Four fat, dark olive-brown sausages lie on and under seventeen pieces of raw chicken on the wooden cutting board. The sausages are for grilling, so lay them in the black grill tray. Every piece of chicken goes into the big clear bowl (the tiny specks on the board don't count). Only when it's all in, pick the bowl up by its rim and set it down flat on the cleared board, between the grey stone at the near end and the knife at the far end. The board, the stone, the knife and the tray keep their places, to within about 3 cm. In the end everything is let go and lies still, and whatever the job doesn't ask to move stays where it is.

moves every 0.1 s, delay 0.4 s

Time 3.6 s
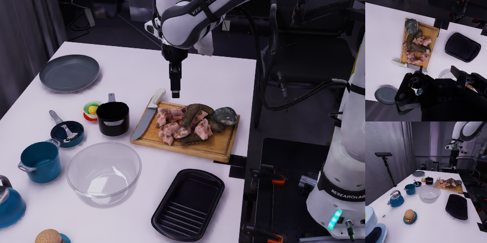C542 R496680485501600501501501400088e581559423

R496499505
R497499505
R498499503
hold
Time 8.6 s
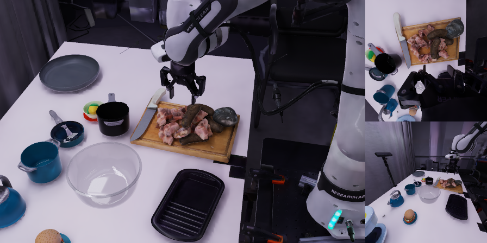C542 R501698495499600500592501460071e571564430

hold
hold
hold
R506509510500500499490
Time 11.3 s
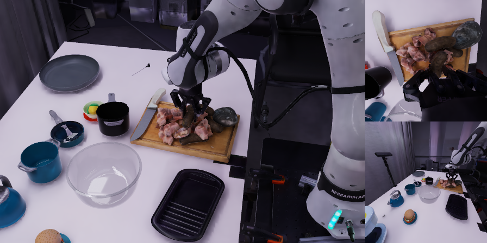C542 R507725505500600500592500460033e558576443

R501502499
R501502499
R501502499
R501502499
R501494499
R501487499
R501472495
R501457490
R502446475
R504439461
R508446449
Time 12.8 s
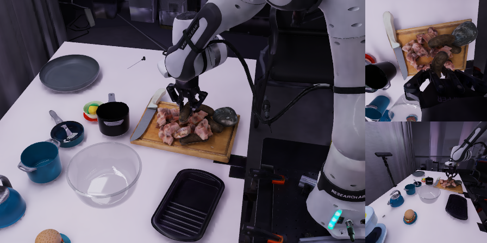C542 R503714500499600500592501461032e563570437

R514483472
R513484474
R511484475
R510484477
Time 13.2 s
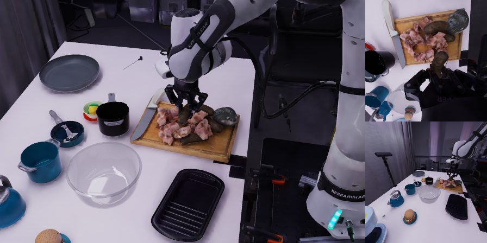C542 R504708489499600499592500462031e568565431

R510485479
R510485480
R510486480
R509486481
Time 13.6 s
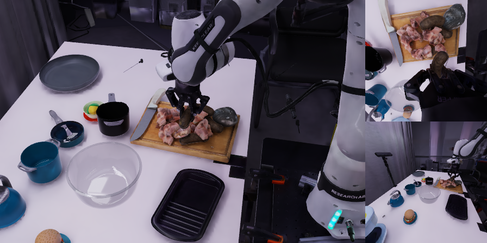C542 R504707484500600499592500461031e571563429

R509486483
R509487486
R509488489
R509488490
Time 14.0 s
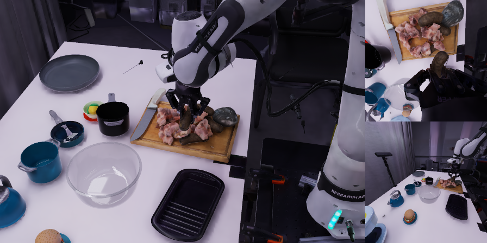C542 R504706481500600499592500461031e572562427

R509489491
R509489491
R508489492
R506490494
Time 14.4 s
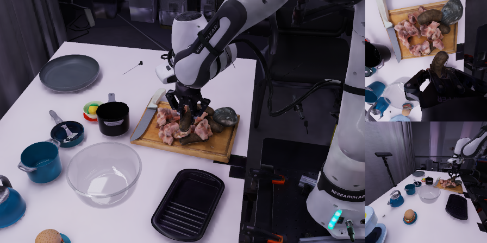C542 R505706480500600499592500461031e573562426

R504493497
R502497500
R501501502
R499503503
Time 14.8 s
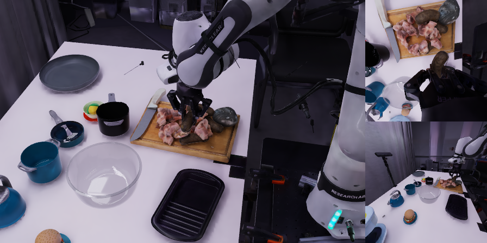C542 R506704477501600500592499460031e576561425

R499503502
R498503502
R498503502
R498503502
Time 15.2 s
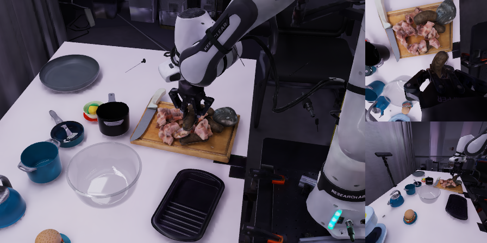C542 R507702477500600500591499460031e578560424

R498503502
R498503502
R497502502
R497501503
R497500502
R498500502
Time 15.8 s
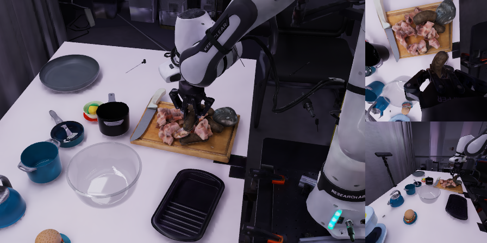C542 R508703477501600500591499460031e577560424

hold
hold
hold
hold
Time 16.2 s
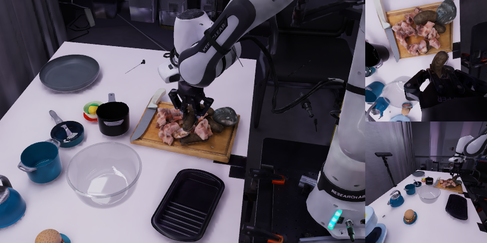C542 R507703477501600500591499460031e577560425

R498500485500508501490
R496500470500516500490
R495500456500524500490
R495499447500527501490
R496497444501528501490
R498494445501529502490
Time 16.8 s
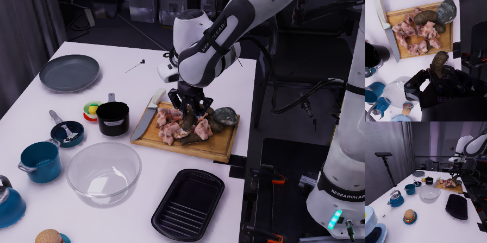C542 R506703476501600500589499455031e576560424

R499495446502529502490
R500496447502529502490
R501500448501529502490
R500503449501529502490
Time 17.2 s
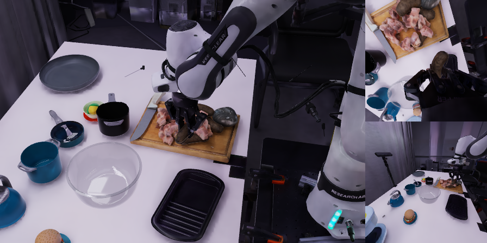C542 R503705461503600499574497433031e576560421

R500508450501530502490
R500511451501530502490
R500515452501530502490
R499519453501530502490
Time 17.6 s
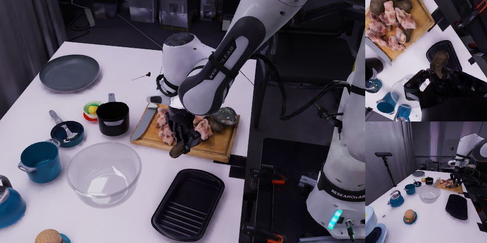C542 R501706446502600499553498415031e578559418

R499524456501530501490
R498528457501529501490
R498533461500529500490
R498537463500529501490
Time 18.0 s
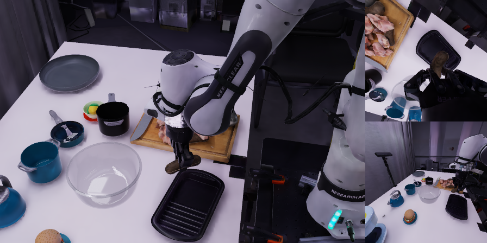C542 R499709432501600499526499404031e576559415

R498542469500528500490
R498545473500527500490
R498549481500519500490
R497551488501512500490
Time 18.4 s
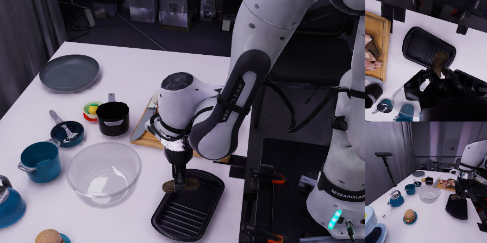C542 R498717420500600500498500400031e568562413

R497544495501507500490
R497535498501504500490
R496521500
R496510500
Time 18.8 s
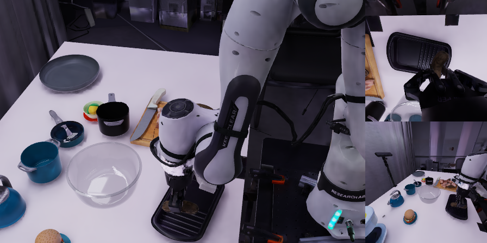C542 R499729412500600500478500402031e557568412

R497503500500502501514
R499500499500502501510
R500499499500502501510
hold
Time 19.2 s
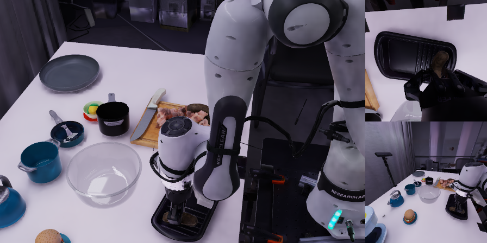C542 R498738412501600500476500403031e549574411

R502499499
R503500499
R503500500
R503500500
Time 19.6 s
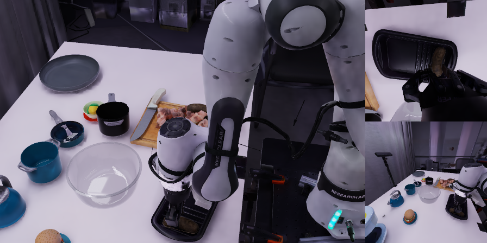C542 R497738412500600500475500403041e548574411

R502500500
hold
hold
R500484501
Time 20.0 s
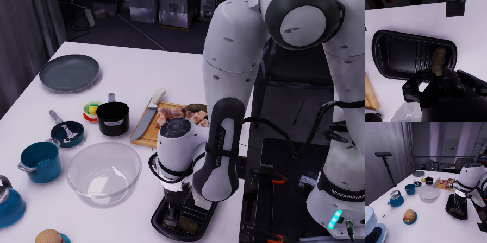C542 R497738412500600500475500403041e548574411

R500469502
R498450512500500500537
R498434522500500499537
R497437534500500499534
R498446542500500499525
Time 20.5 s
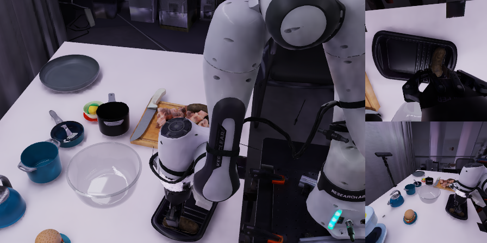C542 R497737412499600500475500403041e551572411

R499458545499499499515
R503474532499498498506
R500482532499498497500
R497486533499498497500
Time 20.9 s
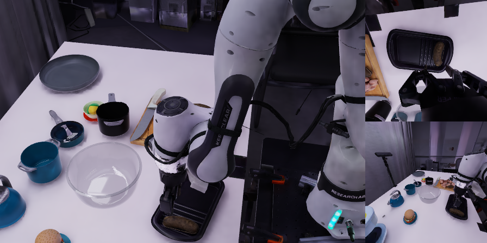C542 R493722419498600501472500404073e561566413

R492486540499498498500
R492488532498498498500
R491488535498498498500
R490488536498499498500
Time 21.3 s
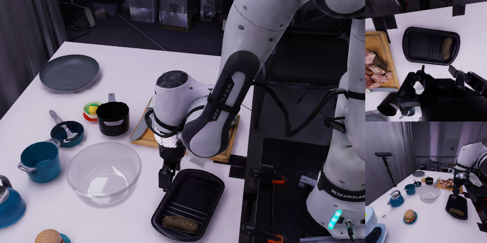C542 R493716430498600501471501404079e567563416

R488488541498499498500
R490491531498499498500
R490492533497499498500
R488493534497499498500
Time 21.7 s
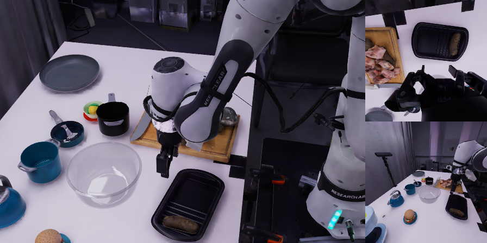C542 R491713441498600502471502404079e568563418

R486493541497499498500
R488495532497498498500
R488495534497498498500
R487495535497498498500
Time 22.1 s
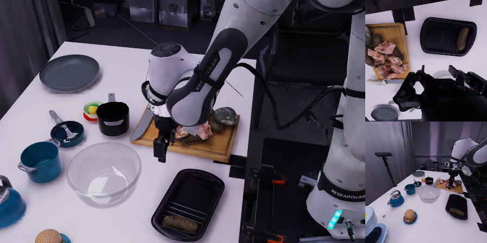C542 R489709452498600503470502405079e568563420

R486494538497499498500
R487495532497499498500
R488496529497498498500
R488497524496498498500
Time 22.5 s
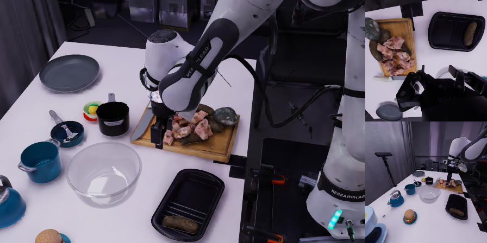C542 R487707463498600503469502405079e567564423

R489498521496498498500
R490498518496498498500
R491498515496498499500
R492499512497498499500
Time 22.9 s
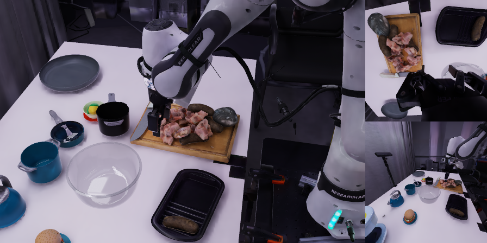C542 R484705472499600503469503405079e565565426

R492499510497498499500
R493499509497498499500
R493499509496498499500
R494499510496498499500
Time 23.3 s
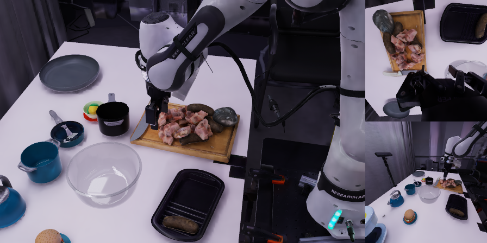C542 R483704478499600503468502405079e563566427

R494499508496498499500
R495500504496498499500
R495501501496498499500
R496501499496497499500
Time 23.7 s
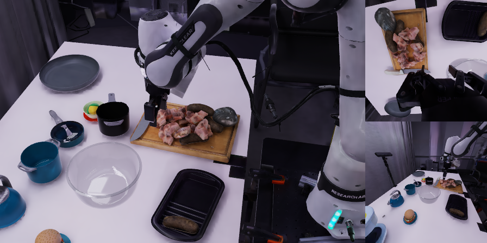C542 R482703480499600503468503405079e563567428

R496501499497497499500
R496500499497498499500
R496500500497498499500
R497500500
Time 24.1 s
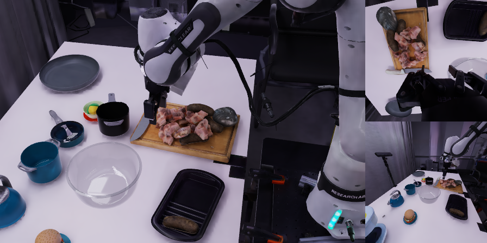C542 R482703482499600503468502405079e562567429

R498501501
hold
hold
hold
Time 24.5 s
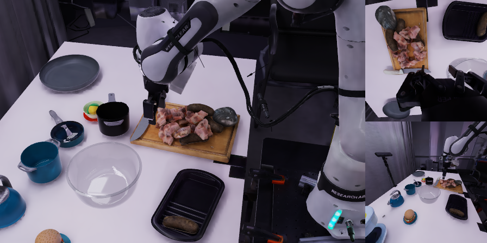C542 R481703481500600500470500405079e561568429

hold
hold
hold
R506504508500493500477
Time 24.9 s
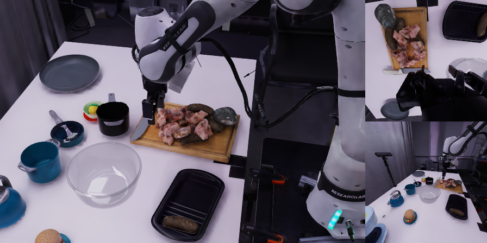C542 R481703482500600500470500405079e561568429

R510509516500485500477
R515514523500480500480
R516518526500477500490
R513521525501476501500
R510523524501475502500
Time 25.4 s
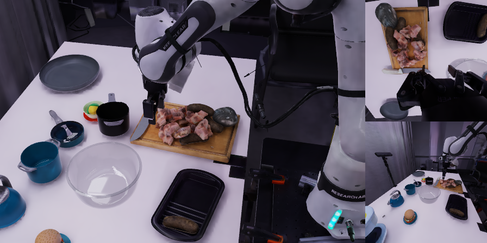C542 R482704483500600500475500403065e561569430

R506527521501475502500
R504530519501475502500
R500533514502475502500
R497536510502476502500
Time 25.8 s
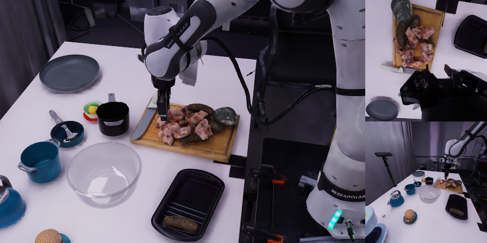C542 R488708491502600499499499400055e560570434

R495537505502483502500
R494538504502490502500
R494535503502495502500
R493533504502497502500
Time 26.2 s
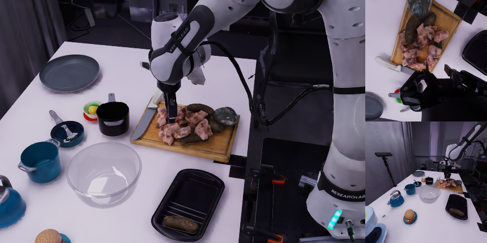C542 R491717495501600498523498403055e557574439

R493525504502498502500
R493518503502498502500
R493510503502499502500
R493504503502499502500
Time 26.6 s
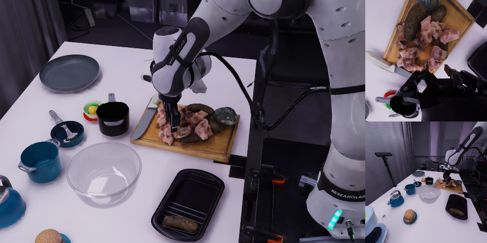C542 R492727495502600498530498405055e554579443

R494503502502499502500
R494503501
R495503501502499502460
R495503501502499502460
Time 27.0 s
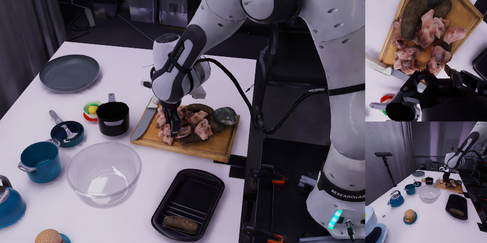C542 R491731496502600498530498405055e552582445

R496504500502499501460
R498505497501499500460
R498505496500499500463
R498506496500499500465
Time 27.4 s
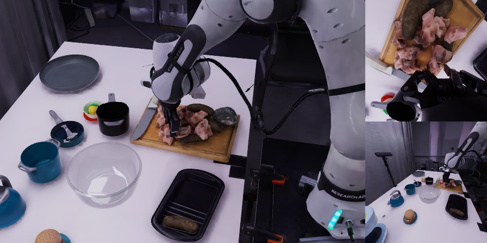C542 R490730497500600500530500405042e552582445

R499506495500499500466
R499506495500499500467
R499506495500500500468
R499506495500500500468
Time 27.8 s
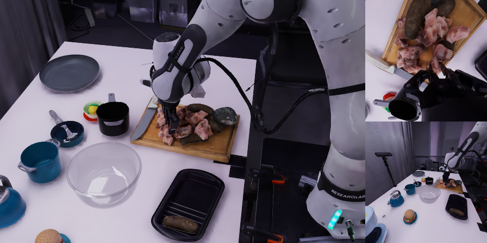C542 R490730497500600500531500405033e552582445

R499506495
R499506495
R499506495
R499506495
R499499495
R499491495
R498475494
R499460494
R496445488500500500472
R493434482500500499475
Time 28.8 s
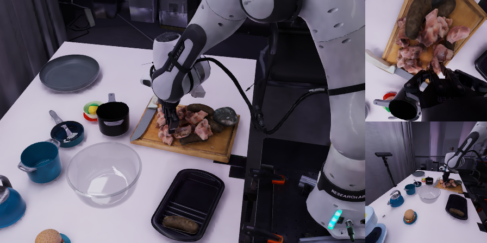C542 R490730497500600500531500405031e552581444

R486433469500500499478
R480437459500501498479
R486456465500502498479
R496474476501502498479
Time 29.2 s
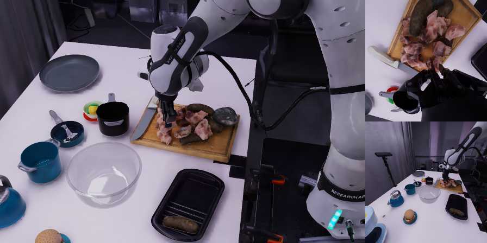C542 R487720497498600500532500405021e555577441

R505488489501503498490
R511496495501503497490
R512497496500503497490
R511496497501503497490
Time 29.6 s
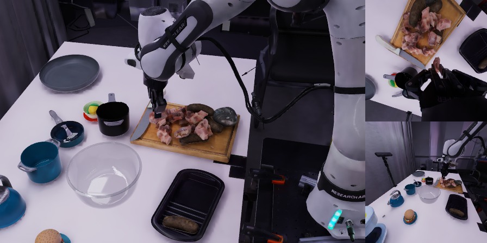C542 R479705488498600500534500406021e560571435

R508495498
R506494498
R504495497
R502496497
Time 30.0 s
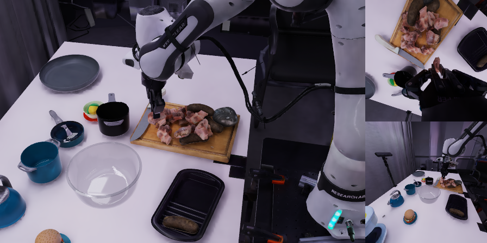C542 R480705487499600500532500405021e560570434

R500498498
hold
hold
R499502501
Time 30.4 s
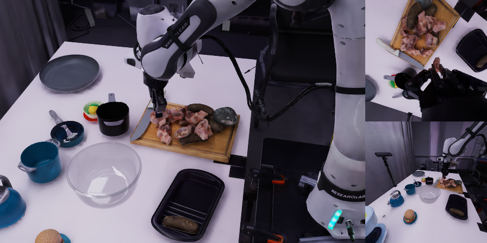C542 R482704487500600500531500405021e561569434

R499502501
R499502501
R499502501
R499502501
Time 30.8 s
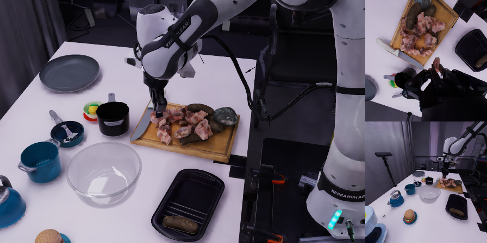C542 R482704486500600501531500405021e562569433

R499502501
R499502501
R499502501
R499502501
R499502501
R499501501
R498501501
R498500501
R498500501
R498500502
R490500489500504501490
R482500476500509501490
R480500472500510501490
R475500465500512501490
R474500464500512501490
